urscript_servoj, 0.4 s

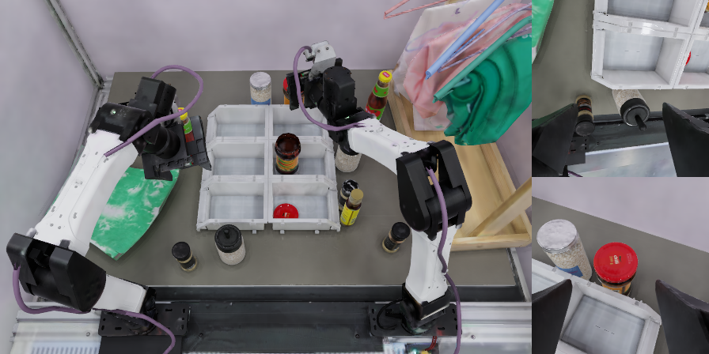R joints 24 113 80 20 3 -2, 549 -74 195, 90 35 -24, 37 -93 2, 86. L joints -17 82 85 -69 4 -27, 277 194 226, 36 -18 -92, 13 -96 24, 86. Camera -166 7 969, 49 2 -87, 0 -100 -2
servoj([0.4156, 1.9805, 1.4023, 0.3455, 0.0463, -0.0268]) # right
rq_move(2) # right
servoj([-0.3004, 1.4276, 1.4764, -1.2030, 0.0623, -0.4758]) # left
rq_move(3) # left

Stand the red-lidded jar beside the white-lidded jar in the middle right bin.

servoj([0.4035, 2.0213, 1.4189, 0.3452, 0.0178, -0.0218]) # right
rq_move(0) # right
rq_move(1) # left
